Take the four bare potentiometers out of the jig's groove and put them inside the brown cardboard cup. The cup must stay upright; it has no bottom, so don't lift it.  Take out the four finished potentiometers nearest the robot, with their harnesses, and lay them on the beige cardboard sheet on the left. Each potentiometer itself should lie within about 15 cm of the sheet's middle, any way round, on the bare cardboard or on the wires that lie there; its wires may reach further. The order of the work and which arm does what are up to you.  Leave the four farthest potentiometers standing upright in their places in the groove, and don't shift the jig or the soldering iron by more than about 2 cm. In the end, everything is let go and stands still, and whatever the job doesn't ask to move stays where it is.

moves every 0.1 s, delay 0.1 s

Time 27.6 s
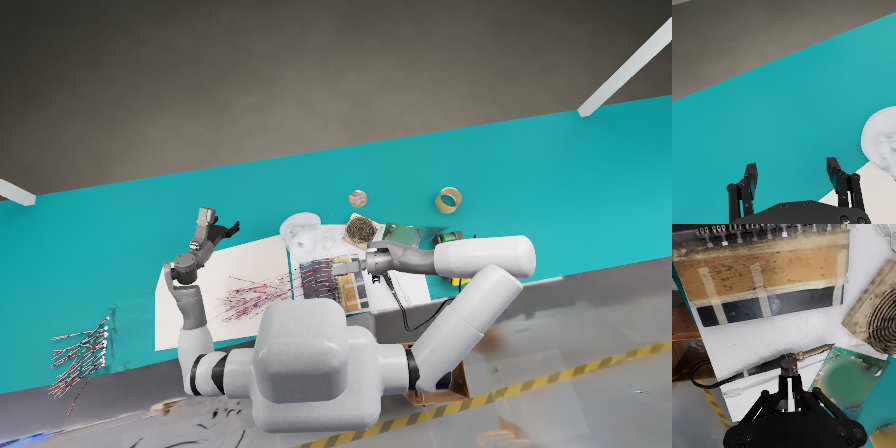C570 R529786310502600509489491599005e587668291 L400772353518558580597501477072e398761227

R530498526504504499496e523511483
R520499516502502499496e523518486
R517500514501503500496
R522500520502503500496
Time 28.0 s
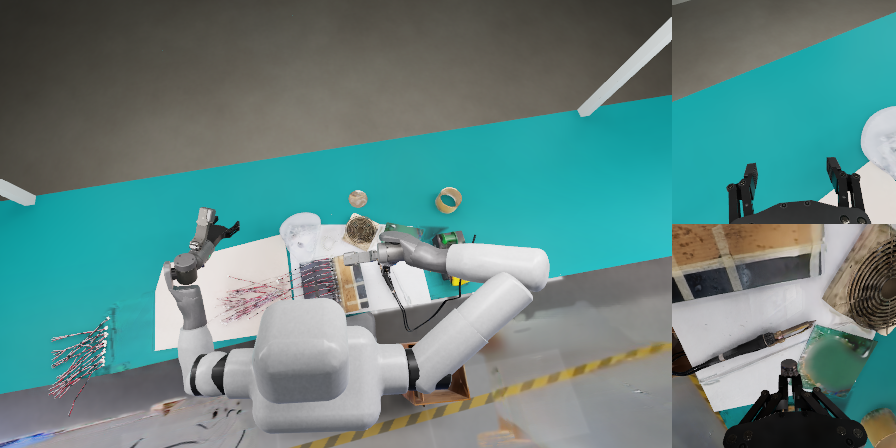C570 R538785319504599513491488599005e593670286 L400772353518558580597501477072e398761227

R529499525503504499496e516510485
R520499516e515514488
R517500514501503501496
R523500520502502500496
